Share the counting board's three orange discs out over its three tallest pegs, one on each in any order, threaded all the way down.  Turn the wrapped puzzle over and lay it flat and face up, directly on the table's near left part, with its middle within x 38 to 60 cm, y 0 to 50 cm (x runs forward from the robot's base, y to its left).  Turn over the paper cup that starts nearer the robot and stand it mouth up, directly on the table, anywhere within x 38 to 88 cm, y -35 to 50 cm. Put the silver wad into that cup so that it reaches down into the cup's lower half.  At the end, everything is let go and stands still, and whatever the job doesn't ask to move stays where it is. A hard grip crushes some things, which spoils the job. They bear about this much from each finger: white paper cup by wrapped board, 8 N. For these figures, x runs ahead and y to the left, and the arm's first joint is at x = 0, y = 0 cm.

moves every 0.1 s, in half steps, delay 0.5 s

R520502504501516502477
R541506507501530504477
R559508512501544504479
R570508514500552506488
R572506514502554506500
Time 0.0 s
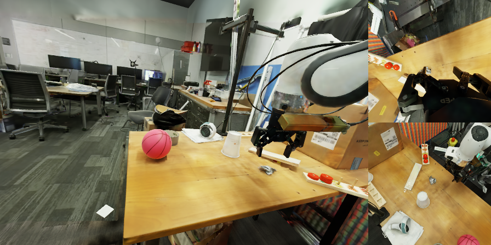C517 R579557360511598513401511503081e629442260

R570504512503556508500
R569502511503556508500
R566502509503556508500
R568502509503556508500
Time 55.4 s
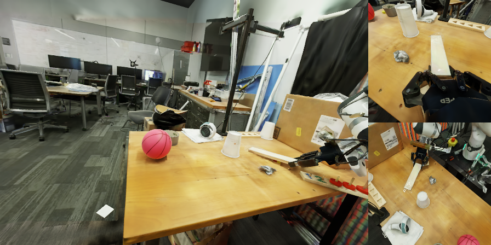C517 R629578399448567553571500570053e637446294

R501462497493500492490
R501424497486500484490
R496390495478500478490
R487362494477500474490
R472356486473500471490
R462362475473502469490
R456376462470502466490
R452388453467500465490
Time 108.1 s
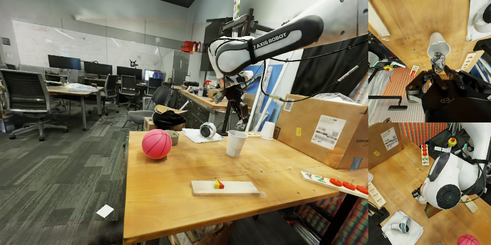C517 R571541413554584504493500600032e608464317

R501496497
R503498497
R503498497
R503498497
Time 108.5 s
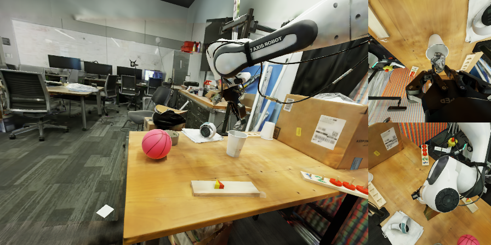C517 R570542413554584504493500600032e607466319

R503498497
R503498497
R503498497
R503498497
R503498497
R503498497
R503498497
R503500497
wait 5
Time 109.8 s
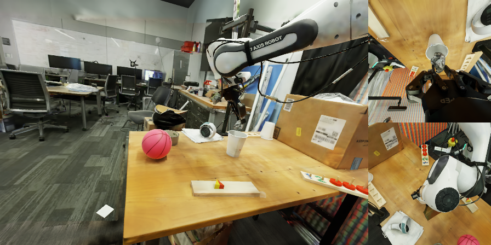C517 R570541413554584504493500600032e607466319

hold
hold
hold
R496514501
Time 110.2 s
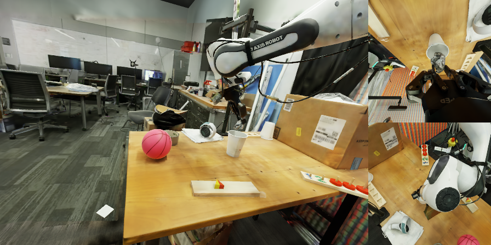C517 R570542413554584504493500600032e607465318

R496528501
R496544501
R495558504
R496566506
R494568508
R495558510
R496552512
R494544513504502501490
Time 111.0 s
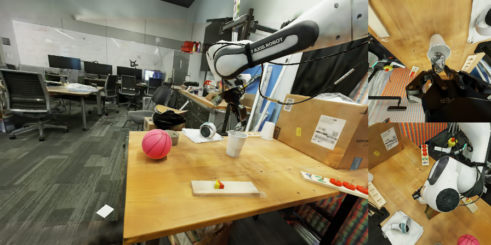C517 R571545412554584503491502600032e608465318

R494540513504502501490
R494536513504504501490
R494530515504504501490
R494530515506504500490
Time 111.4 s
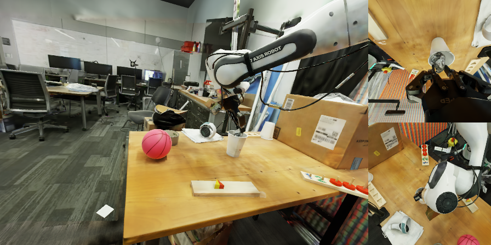C517 R571553411554584503491502600032e608466319

R495530516507504502490
R494532515504504501490
R496528514
R495524516
